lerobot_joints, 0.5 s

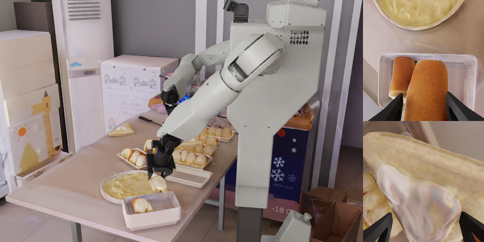R joints -67 -29 95 109 11 -38 87, 364 25 174, -22 -6 -97, 71 68 -20, 75. L joints -6 107 -38 -115 43 9 20, 396 470 186, 32 -27 -91, -89 -40 -19, 48. Camera 124 1788 903, 12 -93 -34, -99 -13 0
{"right_j1.pos": -66.6, "right_j2.pos": -29.3, "right_j3.pos": 94.8, "right_j4.pos": 109.5, "right_j5.pos": 11.2, "right_j6.pos": -38.2, "right_j7.pos": 86.6, "right_grip.pos": 83, "left_j1.pos": -5.6, "left_j2.pos": 107.0, "left_j3.pos": -37.9, "left_j4.pos": -114.5, "left_j5.pos": 43.0, "left_j6.pos": 9.0, "left_j7.pos": 20.1, "left_grip.pos": 54}

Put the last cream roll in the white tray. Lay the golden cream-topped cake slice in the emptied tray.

{"right_j1.pos": -63.7, "right_j2.pos": -16.7, "right_j3.pos": 96.5, "right_j4.pos": 104.8, "right_j5.pos": 13.6, "right_j6.pos": -41.5, "right_j7.pos": 83.7, "right_grip.pos": 80, "left_j1.pos": -6.3, "left_j2.pos": 105.5, "left_j3.pos": -37.7, "left_j4.pos": -113.6, "left_j5.pos": 41.8, "left_j6.pos": 8.9, "left_j7.pos": 20.4, "left_grip.pos": 52}
